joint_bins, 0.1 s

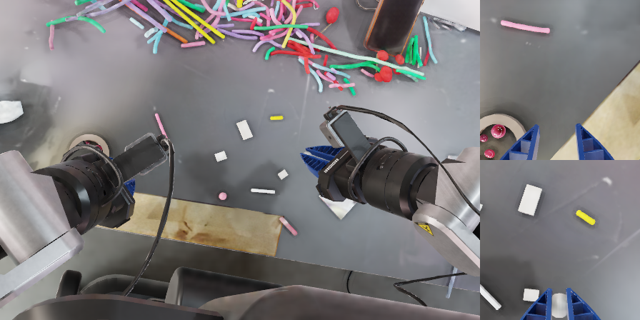R joints -18 -42 46 -118 149 -64 96, 297 -76 80, 29 37 -88, 78 -62 0, 10. L joints 22 62 -26 -130 -149 -43 -88, 203 222 72, 34 -32 -88, -69 -73 0, 26. Camera 100 233 855, 20 -23 -95, 16 -95 27

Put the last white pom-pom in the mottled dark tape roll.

134 120 124 125 125 133 128 25 125 123 125 126 125 120 129 68
